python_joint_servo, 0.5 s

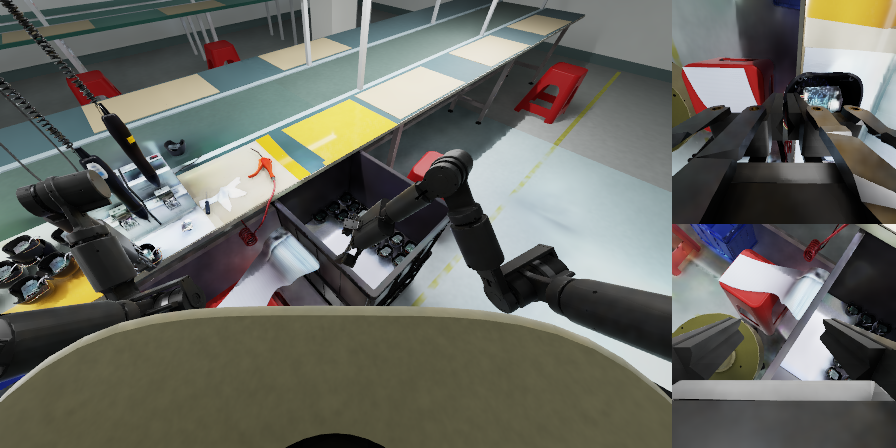R joints -54 92 61 -100 39 105 -29, 448 -14 123, 12 49 -86, 97 -23 1, 78. L joints -116 -97 70 -112 24 124 -101, 429 576 45, 11 13 -99, 72 67 17, 4. Torso joints 75. Base. Camera 117 0 686, 59 0 -81, 0 -100 0
right.servo_j([-0.938, 1.599, 1.065, -1.739, 0.685, 1.838, -0.507])
right.gripper.move(0.078)
left.servo_j([-2.022, -1.690, 1.221, -1.954, 0.416, 2.159, -1.769])
left.gripper.move(0.004)
torso.move(0.075)
base.move(0.000, 0.000, 0.000)

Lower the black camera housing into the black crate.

left.servo_j([-2.070, -1.677, 1.238, -1.954, 0.429, 2.236, -1.765])
left.gripper.move(0.000)
base.move(0.000, 0.000, 0.001)
